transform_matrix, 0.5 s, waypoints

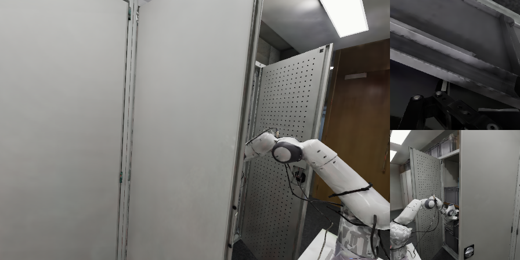R 796 141 307, 39 1 -92, -39 91 -15, 86. Camera -48 903 835, 80 -59 -9, -58 -81 9
matrix: -0.833 -0.392 0.389 0.796 -0.421 0.907 0.012 0.141 -0.358 -0.154 -0.921 0.307; gripper: 0.086

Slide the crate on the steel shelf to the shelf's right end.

matrix: -0.871 -0.369 0.323 0.752 -0.392 0.920 -0.005 0.141 -0.295 -0.131 -0.946 0.281
